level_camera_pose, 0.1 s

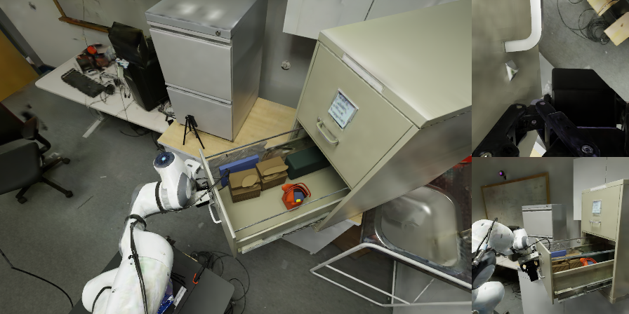R -165 918 417, 17 98 8, -94 19 -30, 56. Camera 1098, 0 82 57, 100 0 0
R459730354517598508406519470056

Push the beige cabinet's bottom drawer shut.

R468729358520597509407522469016
